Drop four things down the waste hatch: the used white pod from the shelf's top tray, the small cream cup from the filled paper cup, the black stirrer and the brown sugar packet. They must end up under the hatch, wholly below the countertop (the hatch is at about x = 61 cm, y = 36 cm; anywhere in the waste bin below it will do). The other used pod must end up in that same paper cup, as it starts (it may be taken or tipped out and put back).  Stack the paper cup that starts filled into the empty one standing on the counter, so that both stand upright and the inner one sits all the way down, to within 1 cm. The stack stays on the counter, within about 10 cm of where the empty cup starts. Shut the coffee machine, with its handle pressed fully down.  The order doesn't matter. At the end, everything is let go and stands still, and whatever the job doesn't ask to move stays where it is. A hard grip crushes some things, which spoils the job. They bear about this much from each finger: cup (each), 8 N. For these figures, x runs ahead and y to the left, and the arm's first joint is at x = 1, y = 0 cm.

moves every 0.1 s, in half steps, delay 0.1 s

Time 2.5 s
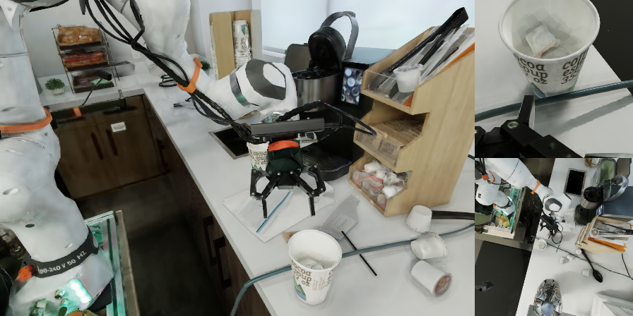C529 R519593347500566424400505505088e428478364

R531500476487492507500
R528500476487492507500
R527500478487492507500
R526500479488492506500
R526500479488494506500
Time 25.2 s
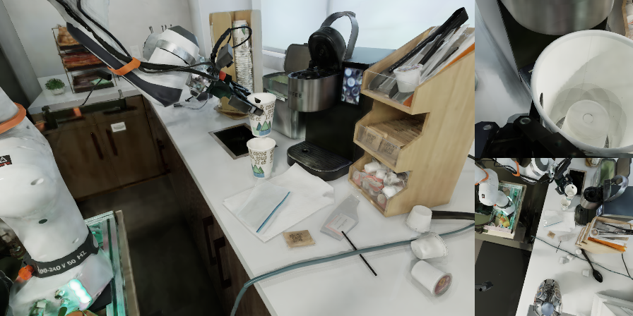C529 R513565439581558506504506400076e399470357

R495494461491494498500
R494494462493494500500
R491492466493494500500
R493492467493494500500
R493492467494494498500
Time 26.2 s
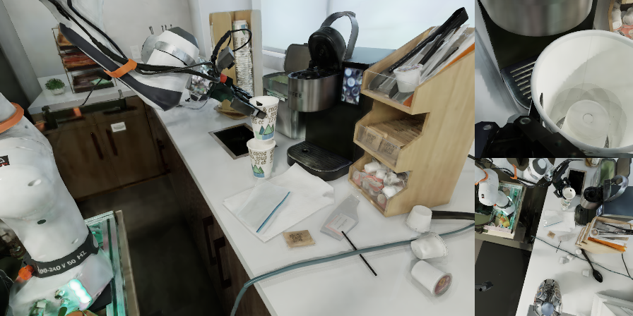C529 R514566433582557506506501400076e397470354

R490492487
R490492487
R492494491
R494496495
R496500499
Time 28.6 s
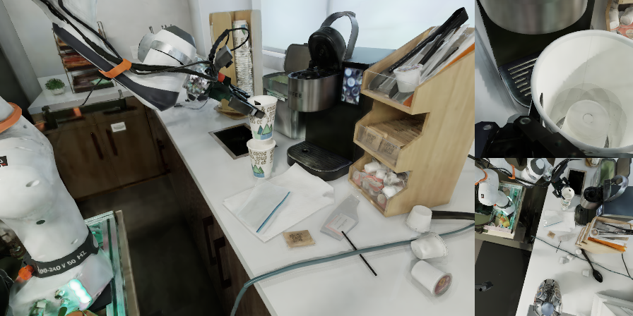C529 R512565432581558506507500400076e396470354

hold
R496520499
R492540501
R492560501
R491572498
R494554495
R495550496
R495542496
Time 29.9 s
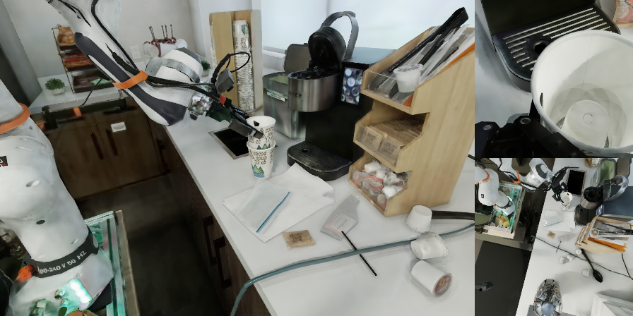C529 R511581432580559506508499400076e403471360

R498520496504500495500
R498520496504502495500
R498518496504502495500
R497516498504502495500
R497510498504500495500
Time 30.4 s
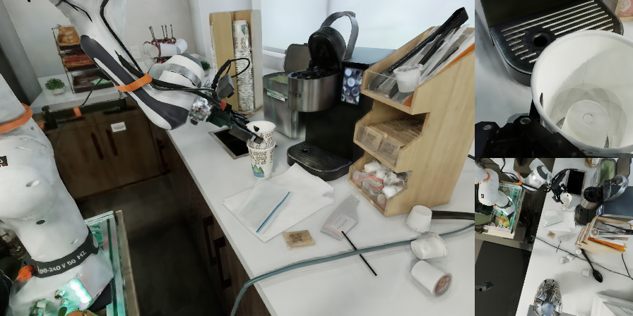C529 R511585432580560505508499400076e405471361

R498504499502500494500
R498500499502500494500
R498498499504500495500
R498498499504500495500
R498498499504500495500
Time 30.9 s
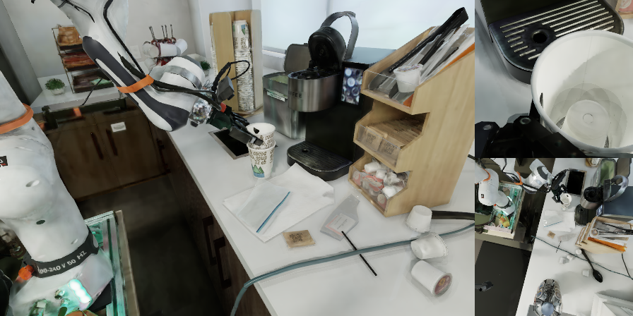C529 R511586432580559506508499400076e406471362

R498498499504502495512
R497500498502502497512
R496500499501502498509
R496500499
R496500499
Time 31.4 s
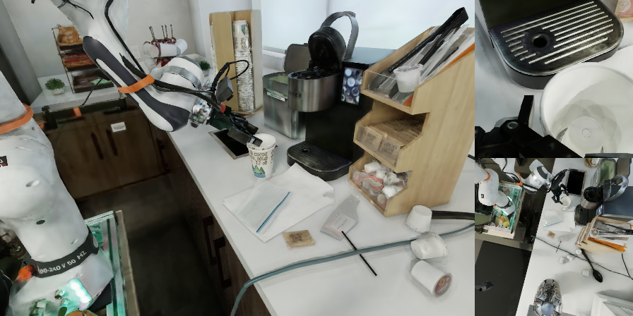C529 R511586432582557506507500400088e406471362

hold
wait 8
R475484496
R449470494
R431460485
R423450476
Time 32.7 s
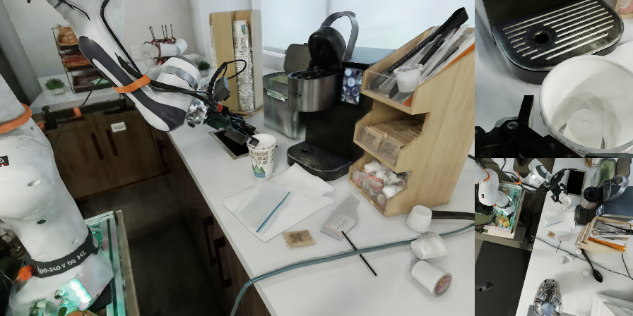C529 R506584432581558506506502400088e402471360

R442458458504510505500
R463468444507522513500
R489484429513532520500
R511496420515538524500
R526504414517540528500
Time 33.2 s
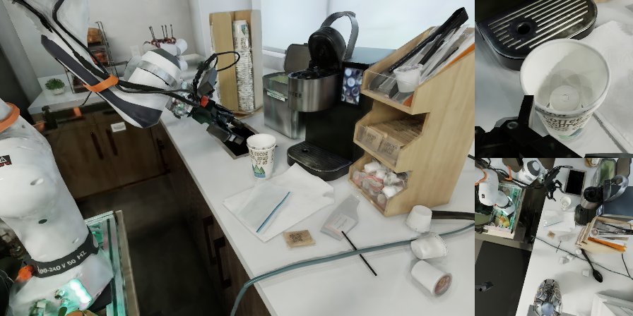C529 R499580424577563499491509401088e393470352

R531510413518540529500
R533510417519540527500
R532510422521538529500
R533510427522538527500
R536510430522536527500
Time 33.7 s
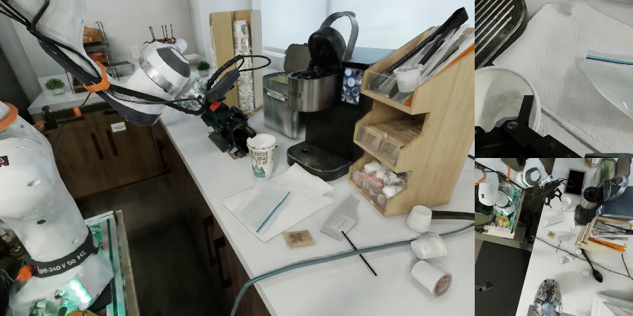C529 R503583408564575487463515408088e392470349

R540508435523536525500
R544510436523536525500
R549514436523538525492
R552520432522538527492
R556528430521538526494
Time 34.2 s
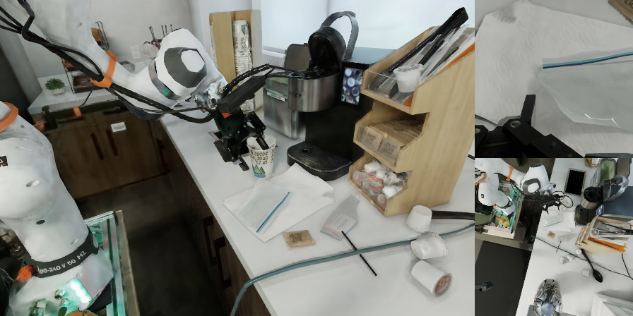C529 R507586394545588484434520427079e395471347

R560532428519538527500
R563536427518538526500
R565538429518538526500
R568538428518538526500
R568540428518540526500
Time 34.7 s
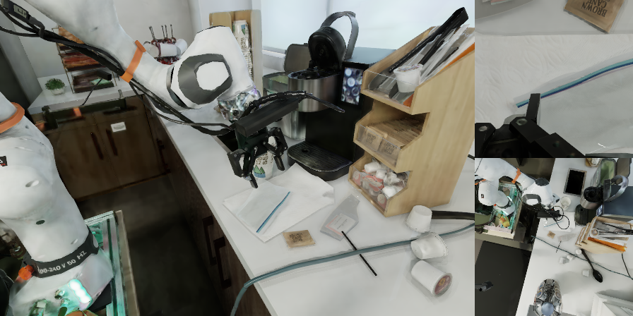C529 R513592380525596488414516451080e403471349

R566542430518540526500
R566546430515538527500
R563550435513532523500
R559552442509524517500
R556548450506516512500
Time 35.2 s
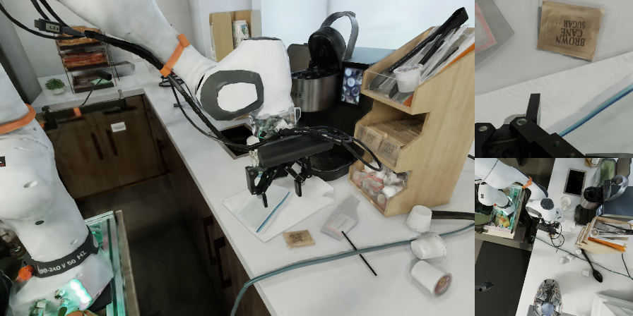C529 R519600369507600496403506476080e414473354

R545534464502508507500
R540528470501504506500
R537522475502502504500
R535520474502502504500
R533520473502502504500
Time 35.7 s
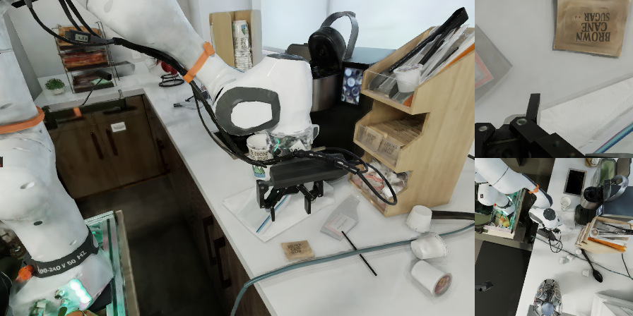C529 R522606366502600498401502483080e422475358

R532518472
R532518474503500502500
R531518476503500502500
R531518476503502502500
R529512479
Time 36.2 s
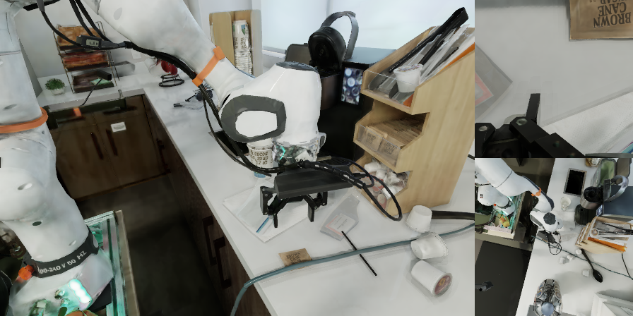C529 R523610363500600500401500486080e425476360

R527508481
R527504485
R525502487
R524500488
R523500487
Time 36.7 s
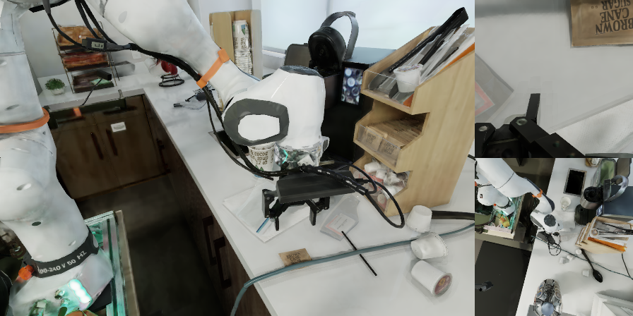C529 R523610363500600500401500487080e427477360

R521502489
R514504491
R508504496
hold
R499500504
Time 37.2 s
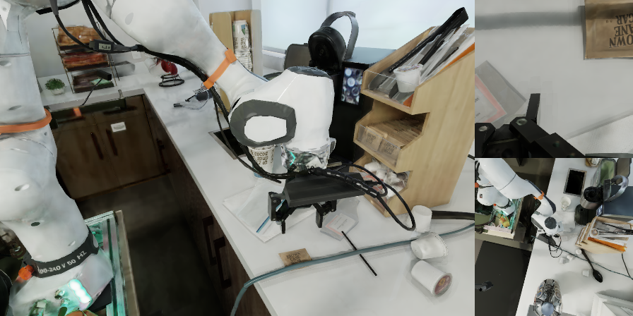C529 R526611360500600500401500486080e429478361

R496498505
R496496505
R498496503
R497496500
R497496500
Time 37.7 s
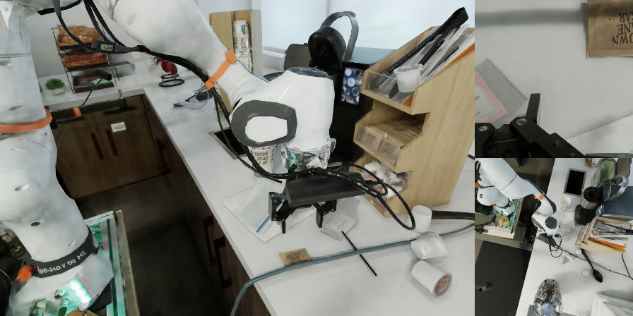C529 R526611361500600500401500486080e429478361

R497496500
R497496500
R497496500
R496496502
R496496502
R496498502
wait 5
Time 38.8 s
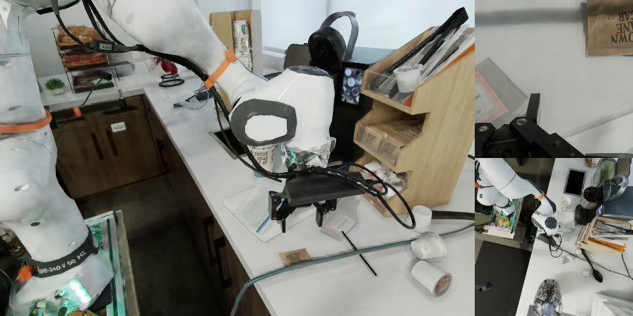C529 R526610361500600500401500486080e429478361

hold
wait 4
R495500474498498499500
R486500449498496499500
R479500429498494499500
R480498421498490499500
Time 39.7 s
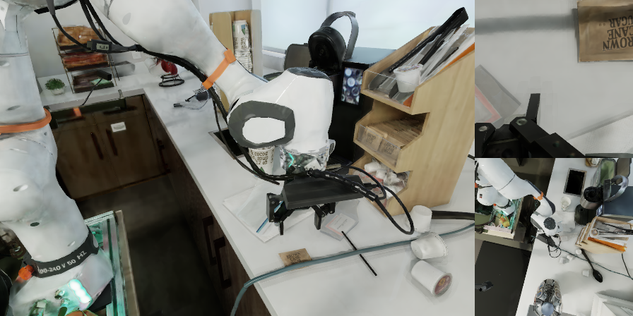C529 R524611357499600501401499487080e428477359

R482498428497490498500
R489508446498490496500
R494518462496490495500
R498524473495490496500
R500522480497490498500
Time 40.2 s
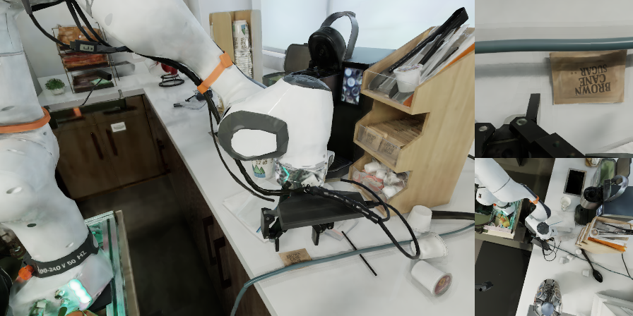C529 R521612349499600501401499486080e427477357

R506522482497492498500
R511524483497492498500
R512528484497492498500
R513532487497494498500
R514534488497494498500
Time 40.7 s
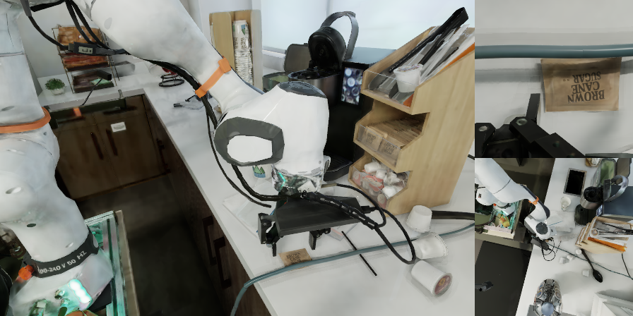C529 R520614348499600501401499485080e427477357

R516528489497494498500
R514522491498494496500
R516518492500494497500
R515514494500494497500
R513514493500494497500
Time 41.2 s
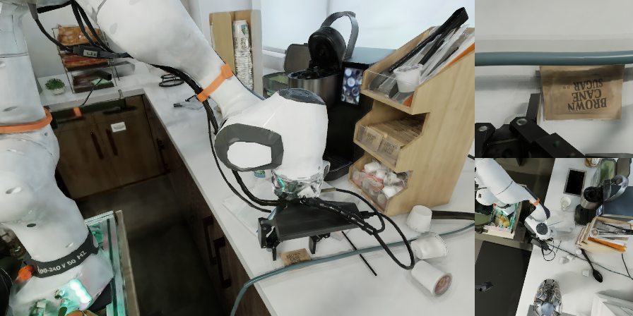C529 R520616348499600501401499485080e429478357

R514514491497494498500
R513512493498496499460
R510510493498496499460
R508504496498498499460
R508500496500500500463
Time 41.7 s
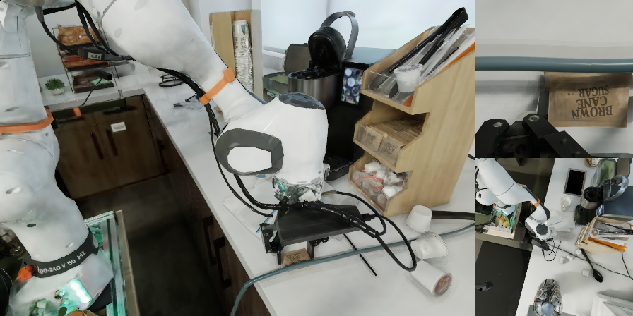C529 R521618347500600500402500482060e430478358

R506498499500500500471
R503498500500500500472
R500498500499500502472
hold
hold
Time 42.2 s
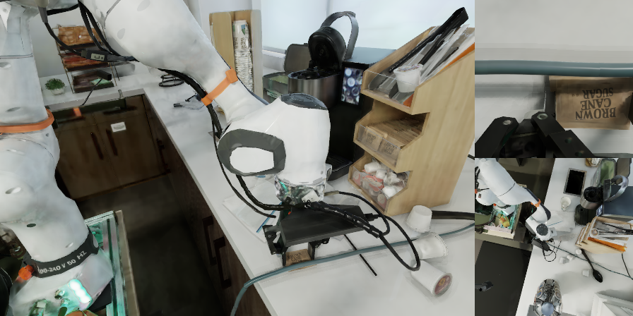C529 R522618347500600500402500482058e431479358

hold
R497498500
R497498500
R497498500
R497498500
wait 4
R494484508
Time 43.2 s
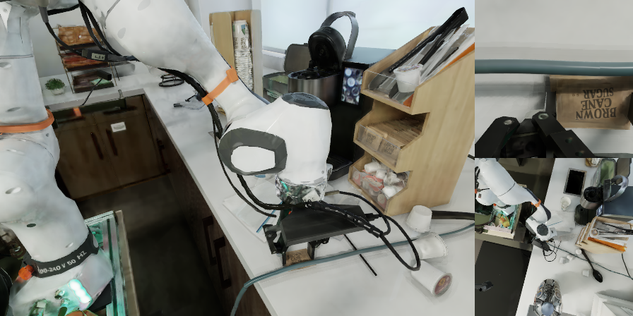C529 R522618347500600500402500482057e430478358

R489470517
R484436531
R477404540
R470394552
R461394561505502496490
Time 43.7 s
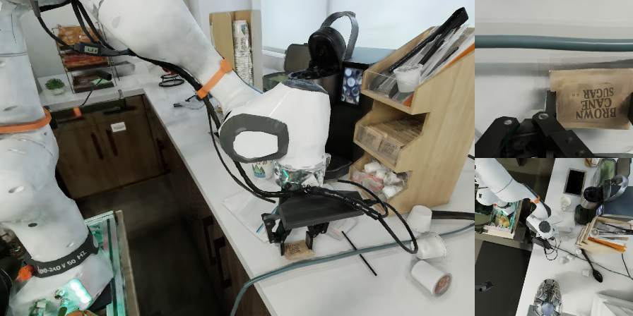C529 R521610351498600497402498481057e425476357

R452414569505502496490
R443436577505502496490
R437456583
R435466589
R435470589
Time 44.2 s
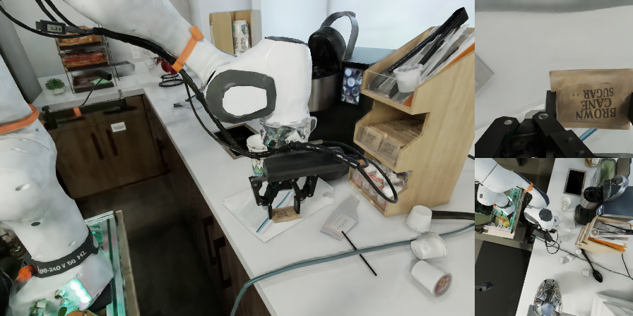C529 R515598364499600498402499482057e413472353

R436472587
R437470585
R438470584
R440470582
R438470581
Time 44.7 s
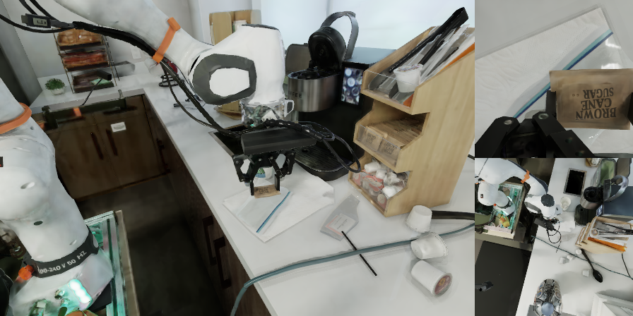C529 R506593380499600499402499482057e406471351

R438470581
R439470579
R441470581
R441472581
R441472581
